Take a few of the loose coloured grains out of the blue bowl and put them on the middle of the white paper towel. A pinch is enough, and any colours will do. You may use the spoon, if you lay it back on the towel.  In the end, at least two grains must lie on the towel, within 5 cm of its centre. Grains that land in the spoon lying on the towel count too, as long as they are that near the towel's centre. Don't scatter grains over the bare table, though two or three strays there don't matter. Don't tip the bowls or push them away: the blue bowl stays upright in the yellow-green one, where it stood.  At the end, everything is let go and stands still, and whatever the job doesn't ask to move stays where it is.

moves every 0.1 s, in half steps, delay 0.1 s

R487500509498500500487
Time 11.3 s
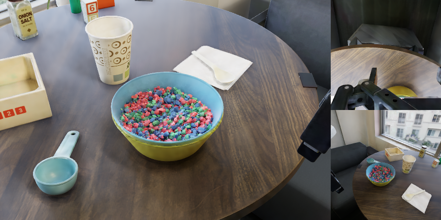C540 R545576328489598516434505425087e628501225

R477502518498500498487
R455502537496500498489
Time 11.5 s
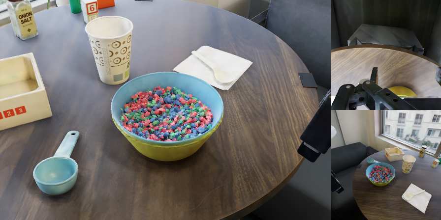C540 R545576328490598516434505425075e628501226

R434500553494500496500
R415500566492500495500
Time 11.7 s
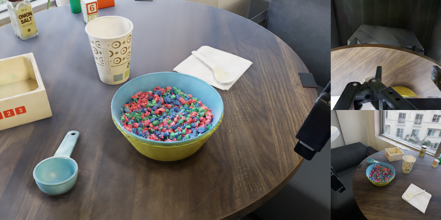C540 R543576330490598515435505425074e626499228

R405502571490500495500
R405504569490502495500
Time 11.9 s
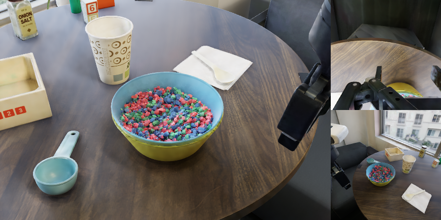C540 R539577334491599514435505424074e621496234

R405504571490502495500
R403502571490502495500
